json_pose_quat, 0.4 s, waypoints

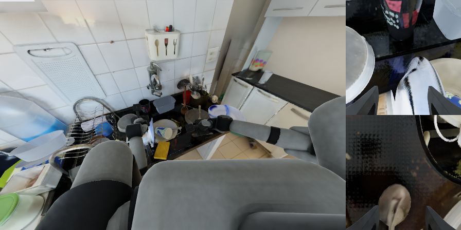R 439 -77 47, 19 30 -93, 94 22 26, 42. L 503 276 127, 81 12 -57, 15 -99 1, 45. Base. Camera 62 59 609, 70 2 -72, -1 -100 -4
{"right": {"position": [0.439, -0.077, 0.047], "rotation": [0.019, -0.598, -0.781, -0.180], "gripper": 0.042}, "left": {"position": [0.503, 0.276, 0.127], "rotation": [0.031, -0.883, -0.071, -0.462], "gripper": 0.045}, "base": [0.000, 0.000, 0.000]}

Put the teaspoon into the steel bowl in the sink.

{"right": {"position": [0.441, -0.098, 0.048], "rotation": [0.136, -0.578, -0.787, -0.167], "gripper": 0.028}, "left": {"rotation": [0.031, -0.884, -0.071, -0.461], "gripper": 0.046}, "base": [0.000, 0.000, -0.001]}
